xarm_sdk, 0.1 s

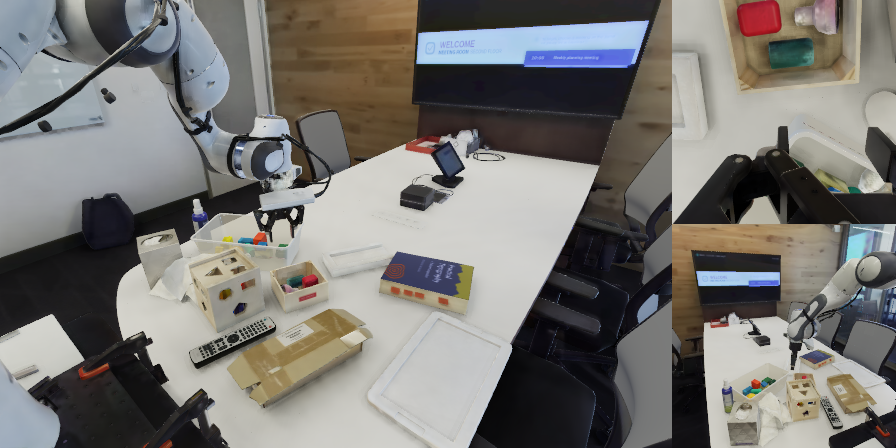R 662 192 161, 5 6 -100, -86 52 -1, 59. Camera 79 -489 643, 69 57 -45, 63 -78 -2
arm.set_servo_cartesian([661.7, 191.7, 160.6, -179.4, 4.4, -121.0])
arm.set_gripper_position(566)

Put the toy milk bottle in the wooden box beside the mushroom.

arm.set_servo_cartesian([657.9, 225.5, 161.6, -179.4, 1.8, -129.6])
arm.set_gripper_position(560)
